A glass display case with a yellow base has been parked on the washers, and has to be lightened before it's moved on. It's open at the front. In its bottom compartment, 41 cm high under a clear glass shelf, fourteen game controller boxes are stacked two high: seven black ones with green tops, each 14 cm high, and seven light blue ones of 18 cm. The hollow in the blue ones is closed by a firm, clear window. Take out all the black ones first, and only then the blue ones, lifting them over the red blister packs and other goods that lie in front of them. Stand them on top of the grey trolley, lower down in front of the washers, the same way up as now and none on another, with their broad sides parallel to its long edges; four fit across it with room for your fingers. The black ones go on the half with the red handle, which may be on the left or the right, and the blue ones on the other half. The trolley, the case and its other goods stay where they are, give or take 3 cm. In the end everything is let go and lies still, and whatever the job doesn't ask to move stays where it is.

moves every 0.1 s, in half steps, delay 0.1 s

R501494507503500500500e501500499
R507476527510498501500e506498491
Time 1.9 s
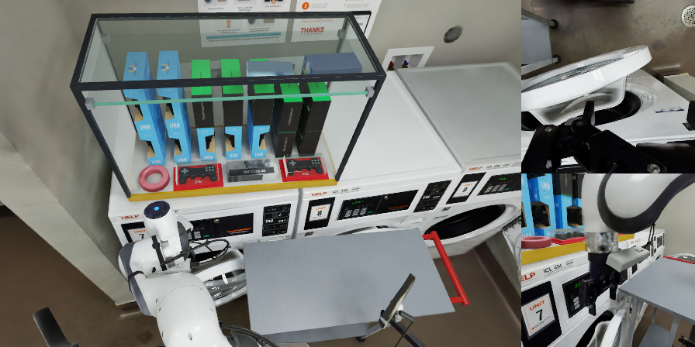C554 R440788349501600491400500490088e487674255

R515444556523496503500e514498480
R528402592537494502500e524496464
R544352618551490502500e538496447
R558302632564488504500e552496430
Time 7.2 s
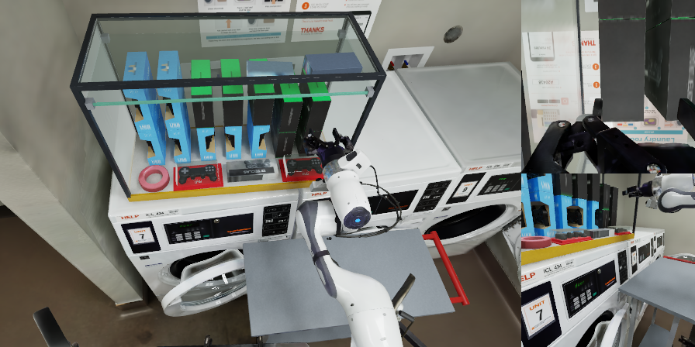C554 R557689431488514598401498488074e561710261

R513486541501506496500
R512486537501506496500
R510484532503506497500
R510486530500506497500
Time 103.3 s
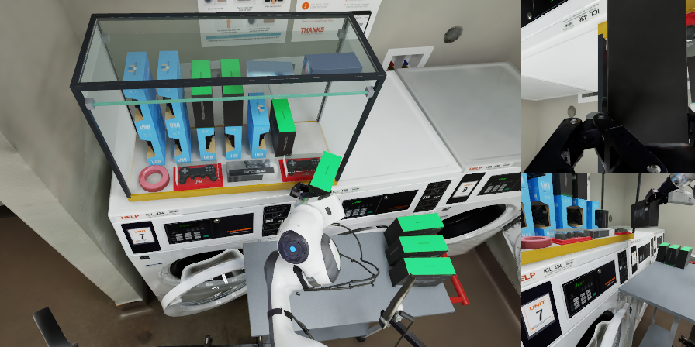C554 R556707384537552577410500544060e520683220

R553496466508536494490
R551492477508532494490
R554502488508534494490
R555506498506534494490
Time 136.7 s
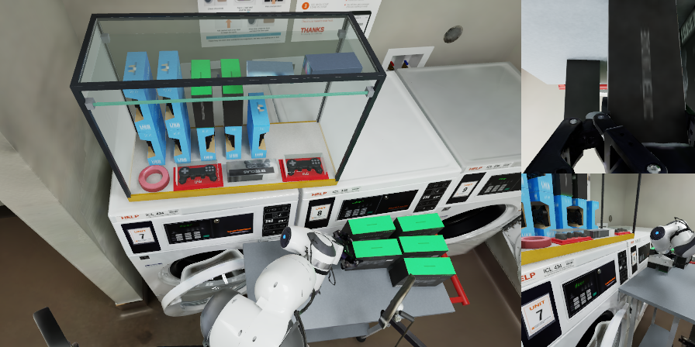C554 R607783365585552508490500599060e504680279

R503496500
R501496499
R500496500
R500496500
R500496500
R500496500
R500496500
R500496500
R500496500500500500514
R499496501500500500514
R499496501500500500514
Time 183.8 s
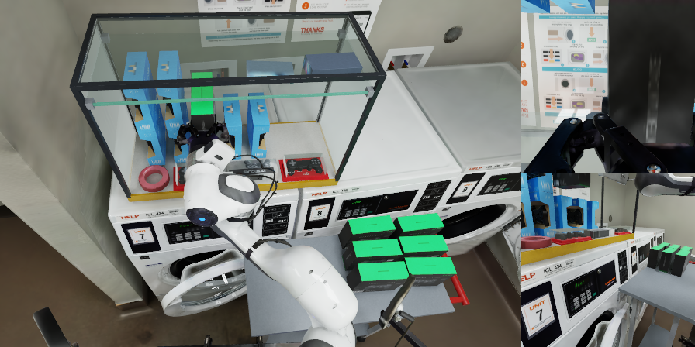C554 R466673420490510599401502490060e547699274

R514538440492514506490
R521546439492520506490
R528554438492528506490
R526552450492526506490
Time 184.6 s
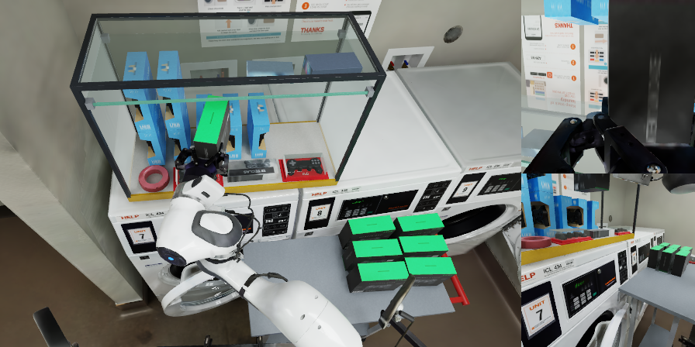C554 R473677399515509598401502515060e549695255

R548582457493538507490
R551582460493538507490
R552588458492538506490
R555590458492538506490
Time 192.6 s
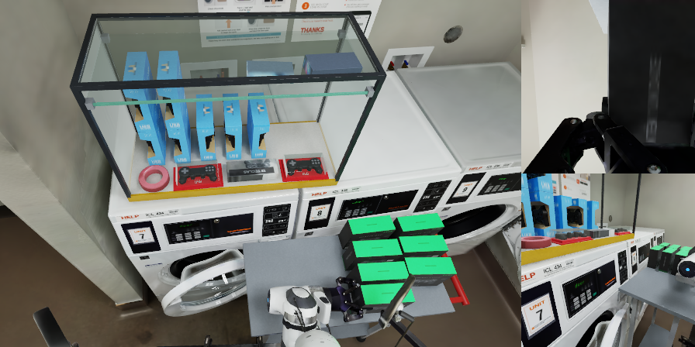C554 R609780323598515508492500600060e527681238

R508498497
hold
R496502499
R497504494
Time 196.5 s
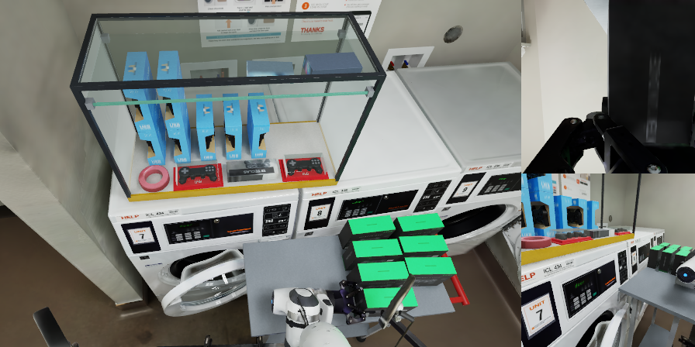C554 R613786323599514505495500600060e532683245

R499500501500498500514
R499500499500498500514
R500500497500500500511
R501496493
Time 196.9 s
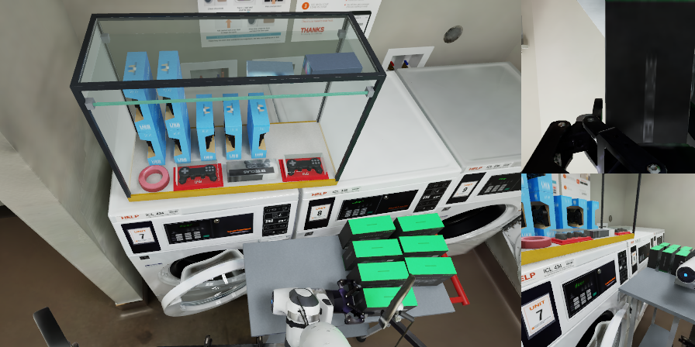C554 R612786324599515507493500600074e532683245

R503496491
R503496491
R503496491
R501498493
R500498497
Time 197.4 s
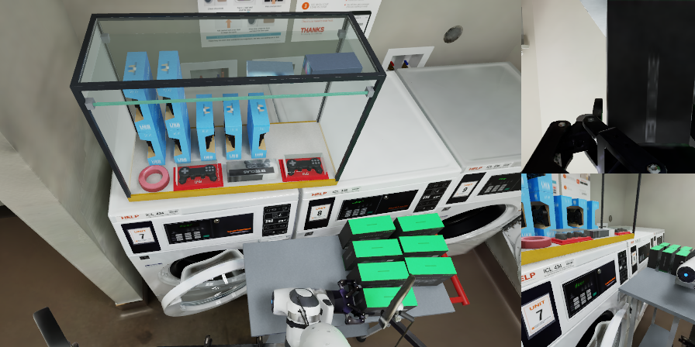C554 R613786323599514506494500600074e532683244

hold
R493498499
R489496497
R486496494
R484494490
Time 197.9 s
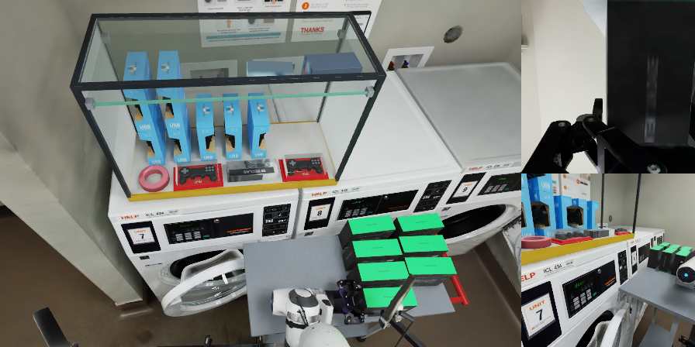C554 R612786323599515507493500600074e531683244

R482496490e503502486
R480496489e505504483
R477498492
R474500492
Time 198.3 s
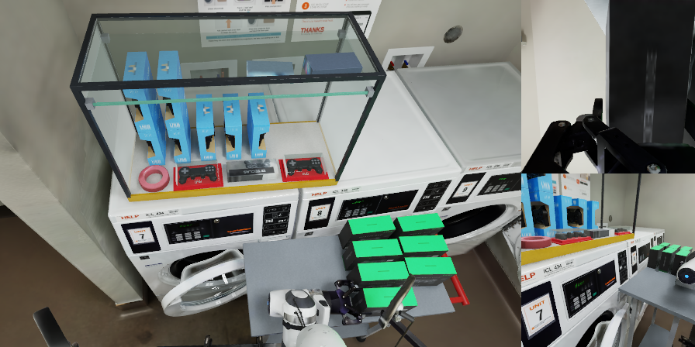C554 R609785323599513508492501600074e530682243

R474500492
R473502490501506504500
R470502488501506504500
R467502488501506504500
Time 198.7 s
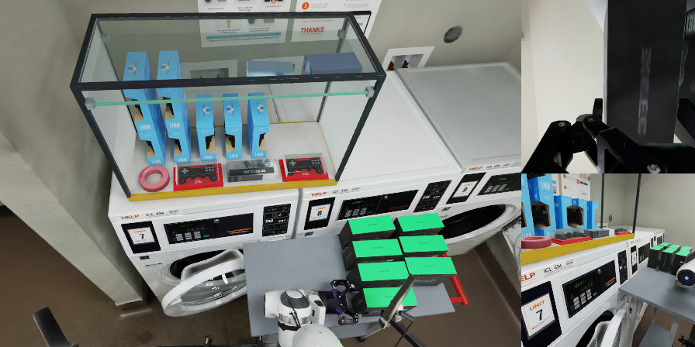C554 R606784323599512509491501600074e529682243

R459502488503506506500e522514469
R452500489503506506500e525516466
R435494503503504503500
R422490516503502500500
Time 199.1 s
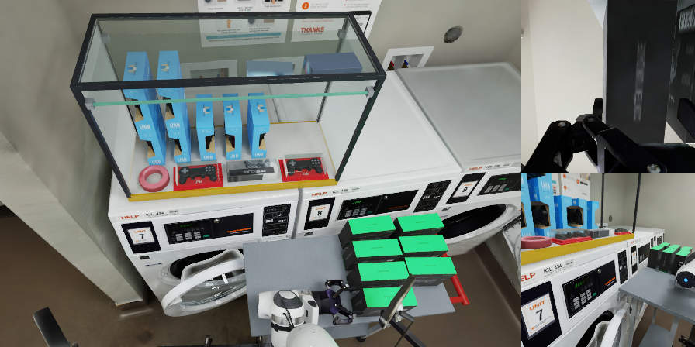C554 R600783323599510509490502600074e528681242

R435492515
R434488525504500499500
R430484529504498499500
R423478536504496499500
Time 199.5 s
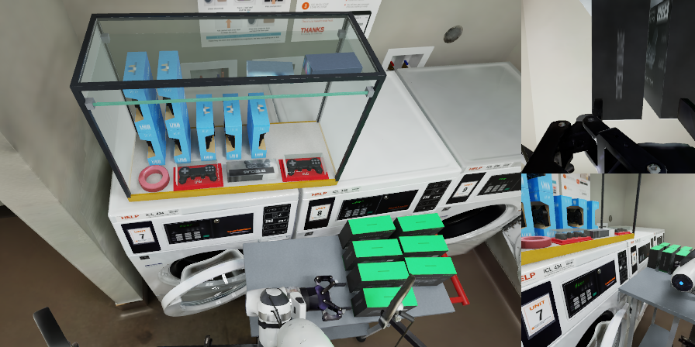C554 R591780326599506512488502599074e528681244

R437484527
R434482525503498503500
R431480522501498504500
R420474525501496504500
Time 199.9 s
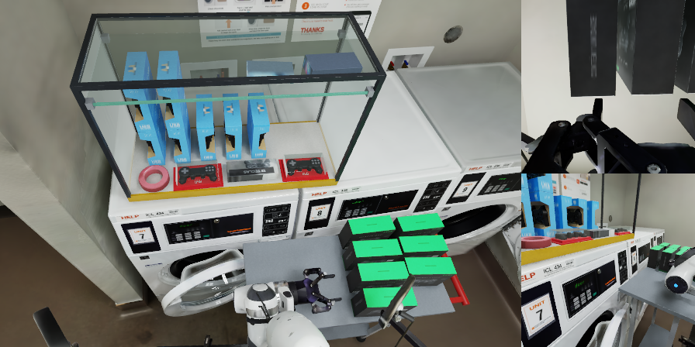C554 R581776332599502516484501599074e527681247

R432482518500498506500
R431480516499498510500
R427478515497498511500
R418472518496496513500
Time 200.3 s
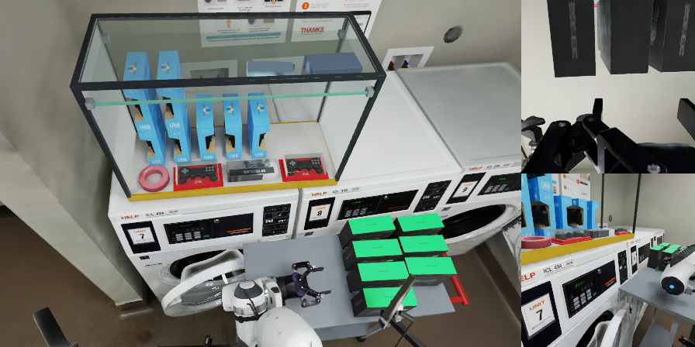C554 R571771337598500521479499598074e526680247

R432478512496496513500
R429478512494496514500
R427476509493496516500
R417472514492494517500
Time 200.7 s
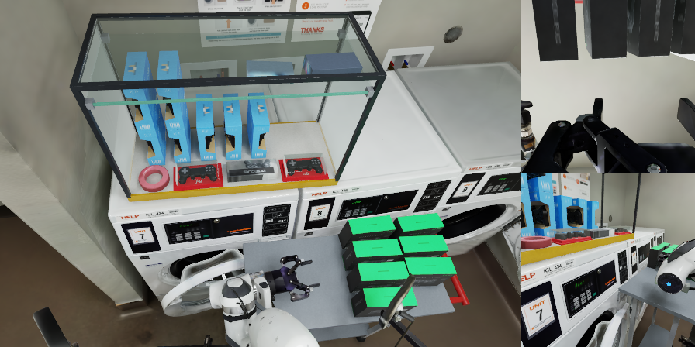C554 R561766341597501525475499597074e528681245

R432478509490494516500
R431476511492494517500
R428474511492492517500
R420468513490492518500
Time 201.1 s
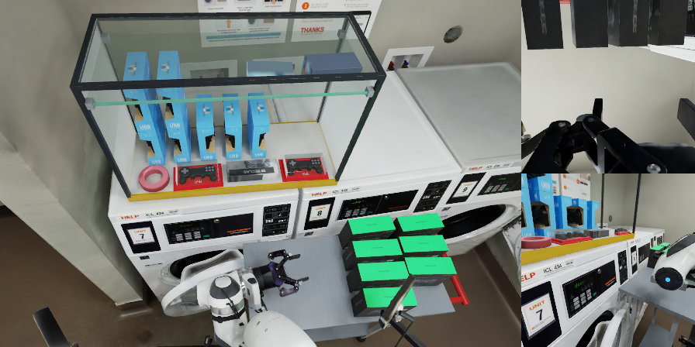C554 R550761344595504530470499595074e531683243

R434474511492494517500
R434470513490492518500
R431468516489490517500
R421462521487488519500e538524490
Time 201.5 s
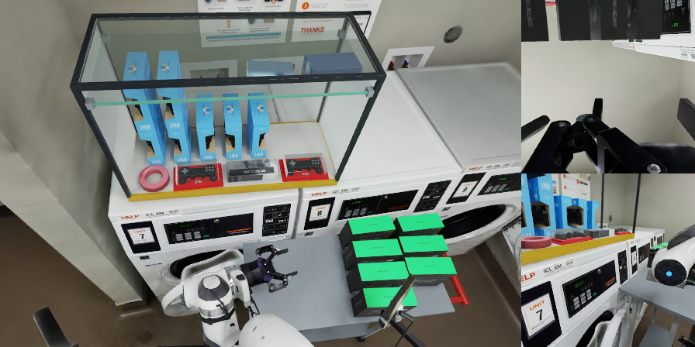C554 R540756347593507536464499593074e533684242

R437468516489492517500e534520491
R421458523486486520500
R403448533486480523500
R383434545483470526500
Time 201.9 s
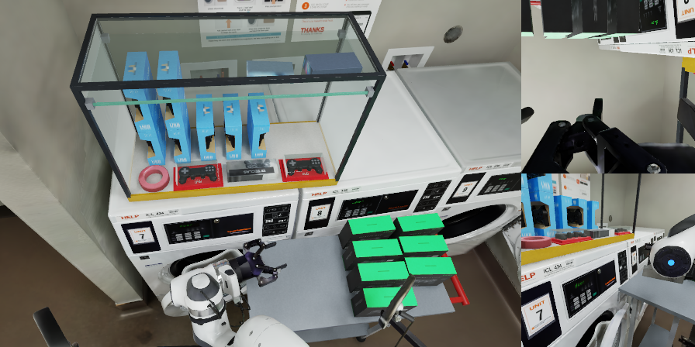C554 R530750350590510542458499591074e535685242

R373426549480464528500
R375422554478460528500
R380420556478458528500
R385420561476454527500
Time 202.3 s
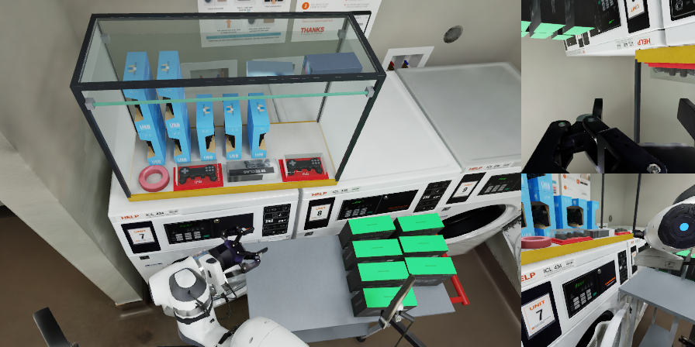C554 R511737358581518556443500582074e538687242

R387418563476452524500
R389418568476448521500e544532524
R390416572476446519500e538528529
R393414577478446514500
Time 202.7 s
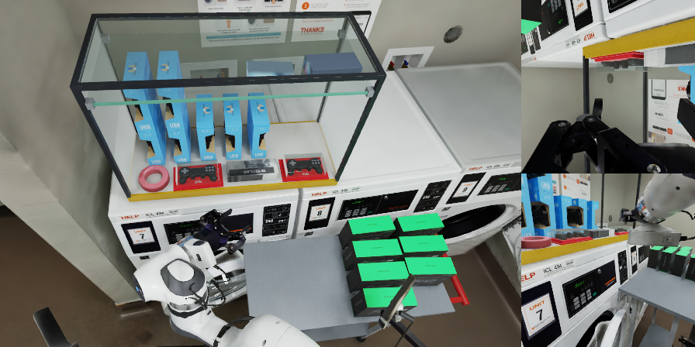C554 R495724368564528572425500566074e543690244

R398414582479446513500
R396416589480446512500
R398416593482446510500
R398416599485446507500
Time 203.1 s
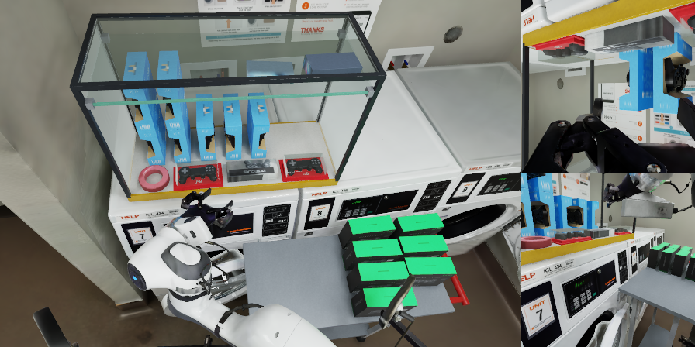C554 R480711380543535583411501545074e545691249

R399416603486446506500
R398418607489448503500
R396418608490450502500
R403428601493458501500
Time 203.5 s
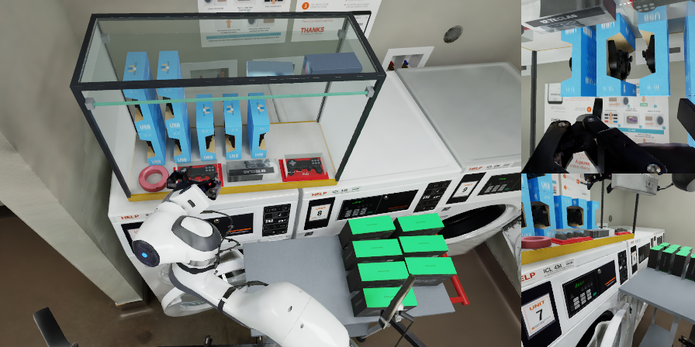C554 R466698394519539590402500521074e545692259

R410436591494464500500
R417444581496470499500
R437458561496478499500e451482547
R441464563496480499500e447482546
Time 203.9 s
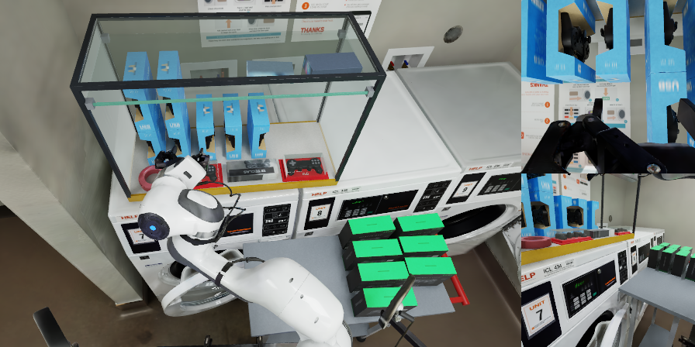C554 R453689407502539592400500502074e540692271

R441466568497482500500
R440466573499482499500
R450474560497484500500
R455480557497488500500
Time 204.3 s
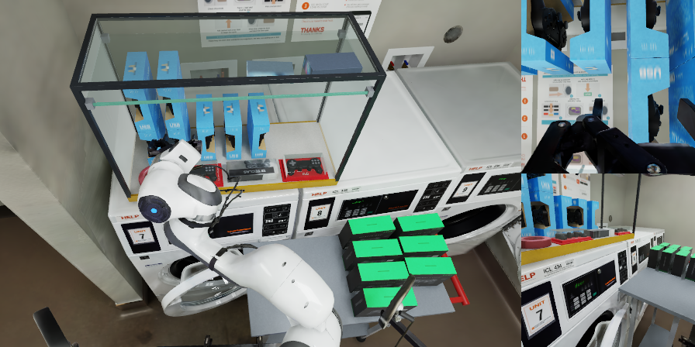C554 R447686414496538592400500495074e536691276

R464486551497490500500
R469492551497490500500
R474494547497492500500
R478494537497492500500
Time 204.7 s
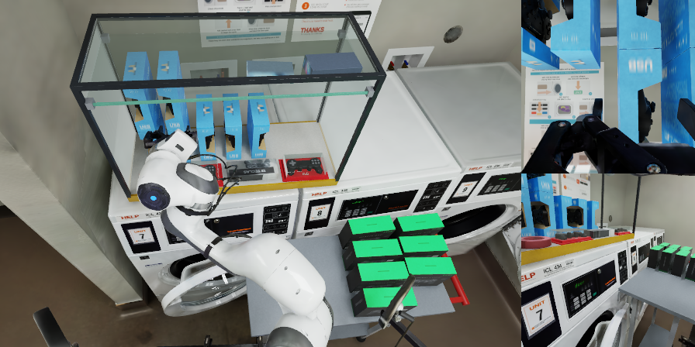C554 R443685420492538592400500492074e532691282

R480494531497494500500
R482496527499494499500
R485498527497494497500
R485498527497494497500
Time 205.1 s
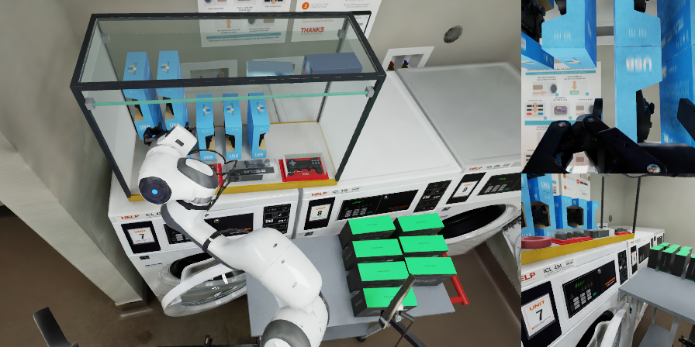C554 R442685424491538592400499491074e530691284

R483498528
R483498526
R485496521
R487494516
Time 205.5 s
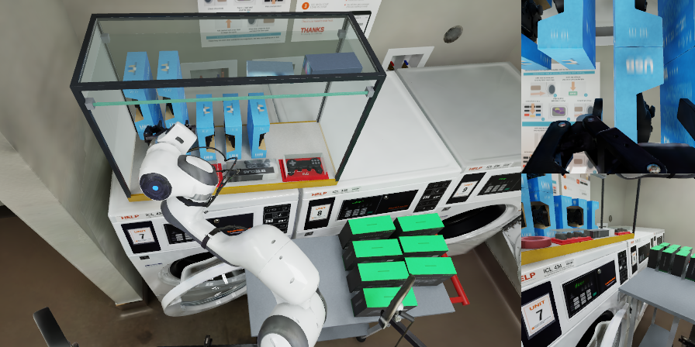C554 R441686427491538592400500490074e529692286

R489492511
R490494510
R489494509
R489494509
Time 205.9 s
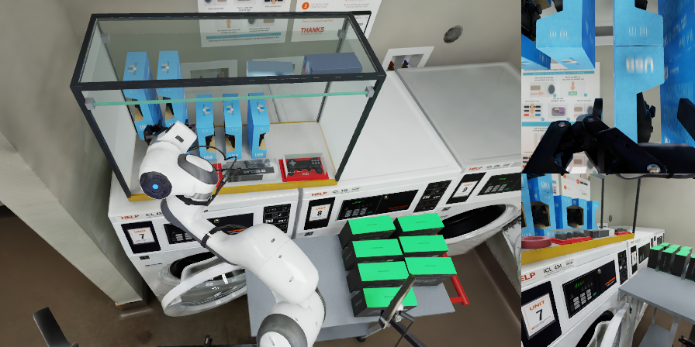C554 R441686427491538592401500490074e528692287

R490496507
R492496506
R494498503
hold
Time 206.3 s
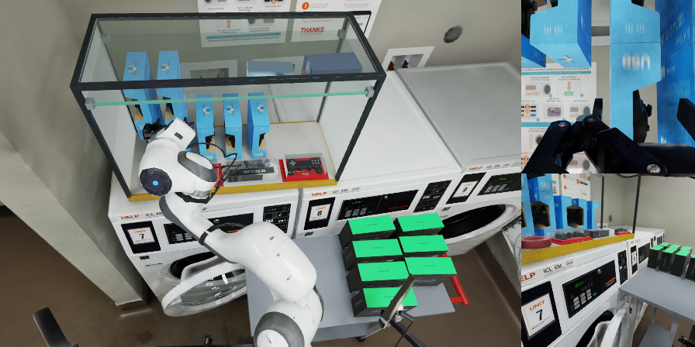C554 R440685428489539591401500488074e527692287

hold
R503504500
R503504500
R503502500
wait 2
R500508506500500500511
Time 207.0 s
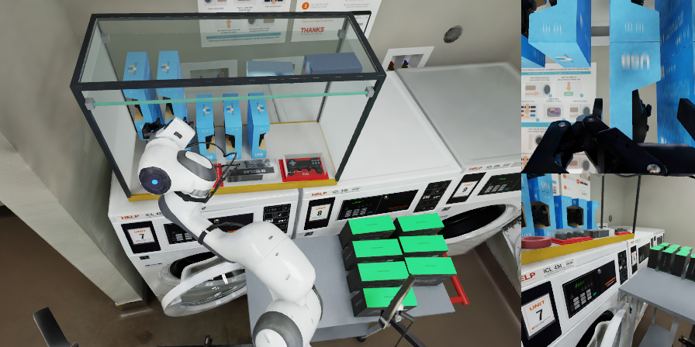C554 R440685429490539591401501488074e526692288

R500514514500500500511
R499518518500500500511
R497516523
R495510523
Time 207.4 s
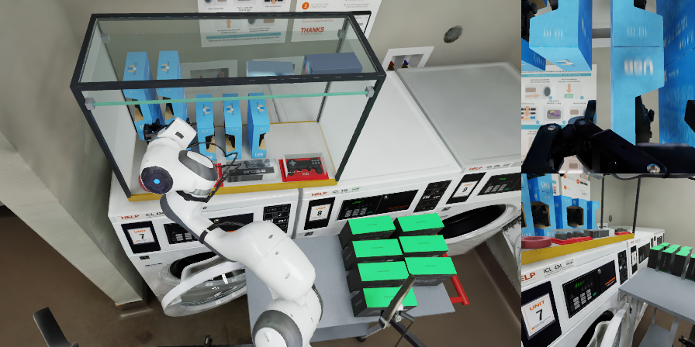C554 R440687430490540591401501488085e526692288

R493504521
R493502521
R493500521
R495502523
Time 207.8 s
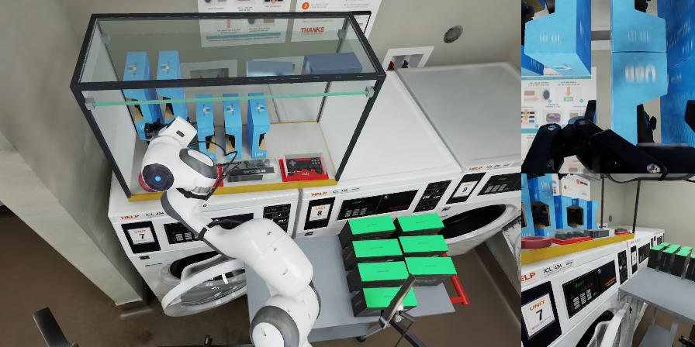C554 R440689433489540591401500488085e525692290

R495502523
R496504524
R495504526
R493504530
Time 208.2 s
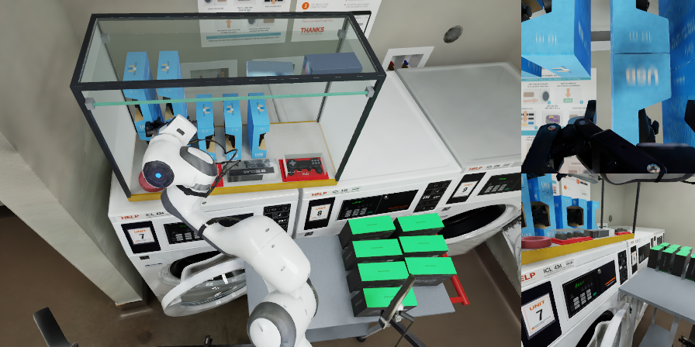C554 R440690435490541591401500489085e524693292

R493506530
R493504530
R493504527
R495504526
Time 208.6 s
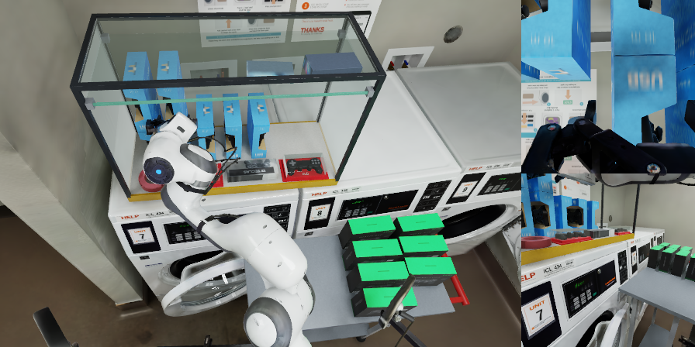C554 R439692438490541591401500489085e522694294

R493504524
R493504524
R493504524
R495502520504498501486
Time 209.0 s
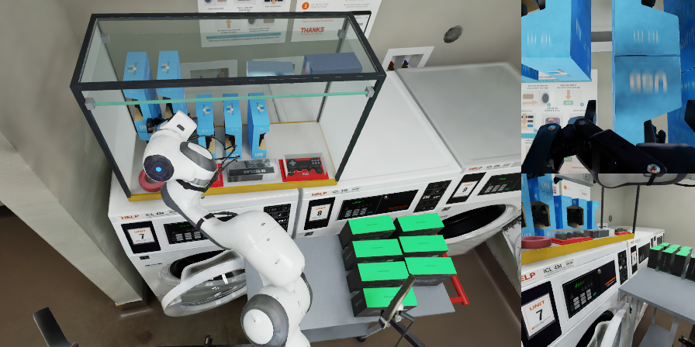C554 R439692441490541591401500489085e521694295

R493502516504498501486
R494502511504496501486
R494502511
R494502511
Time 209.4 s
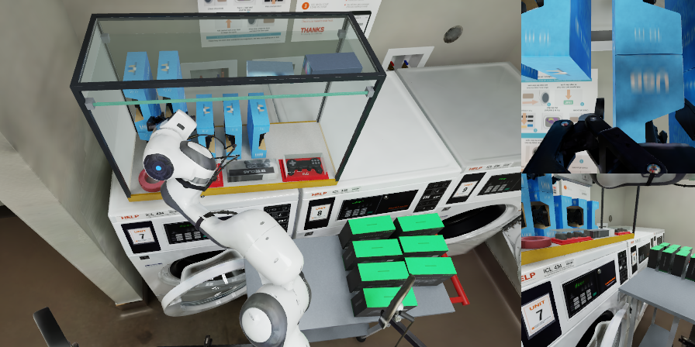C554 R439692441490541591401500489071e520695296

R496504510
R494504509
R493504507
R494502503
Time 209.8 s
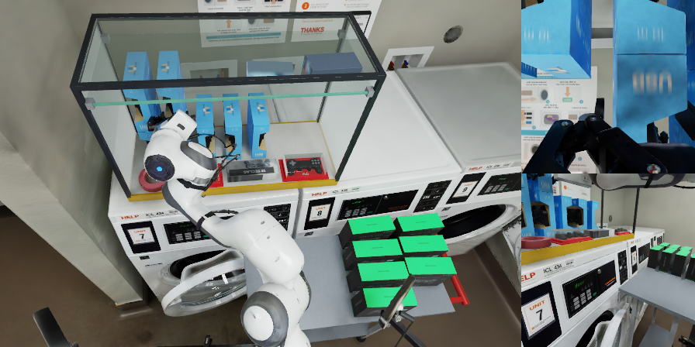C554 R439693443490539591401501489071e521696297

R496498499
R499496496
R501494496500502500460
R501496496501502499460
